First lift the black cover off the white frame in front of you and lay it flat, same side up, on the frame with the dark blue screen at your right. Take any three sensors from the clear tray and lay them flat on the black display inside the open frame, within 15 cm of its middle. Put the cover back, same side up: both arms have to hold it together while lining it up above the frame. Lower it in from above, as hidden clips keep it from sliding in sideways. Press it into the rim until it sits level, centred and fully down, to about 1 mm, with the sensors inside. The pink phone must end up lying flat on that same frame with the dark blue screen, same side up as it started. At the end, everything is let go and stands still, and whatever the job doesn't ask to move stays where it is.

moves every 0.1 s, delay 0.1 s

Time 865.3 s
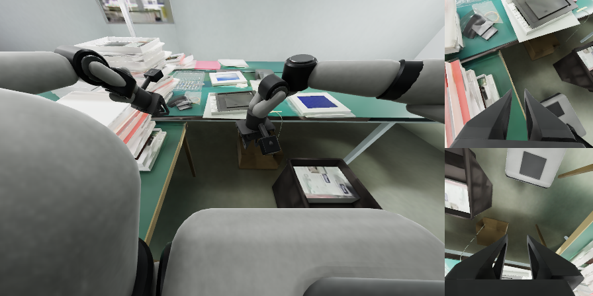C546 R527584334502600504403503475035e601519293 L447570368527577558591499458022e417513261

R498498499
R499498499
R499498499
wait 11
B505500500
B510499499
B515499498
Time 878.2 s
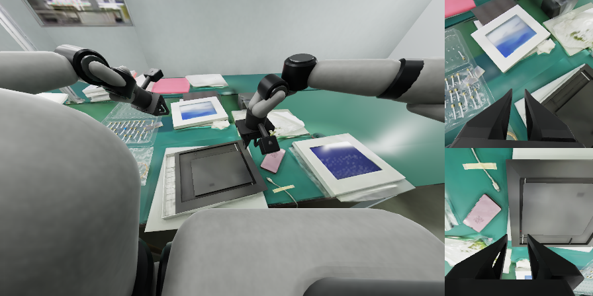C546 R523583330502600504403503475036e596518289 L443569365527577558591499458022e412512257

B515498499
B510499499
B505499499
hold
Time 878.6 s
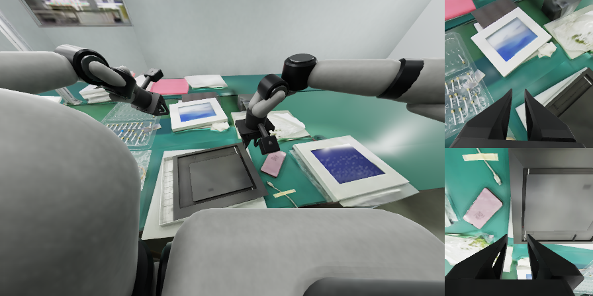C546 R522586329502600504403503476036e596521287 L443572365528577558590499457022e411515258

hold
hold
R502505498
R503511496
R504525491500499500500
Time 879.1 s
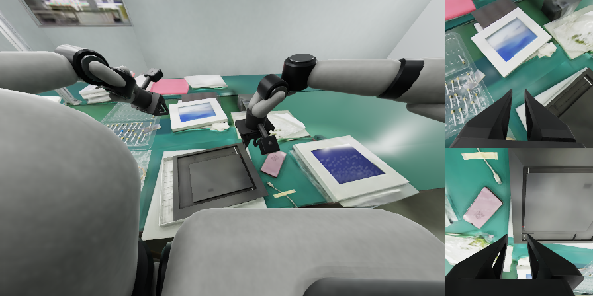C546 R522587329502600505403503476036e596521287 L443572364528577558590499457022e411515258

R507537487
R506535488
R503527494
R500516498
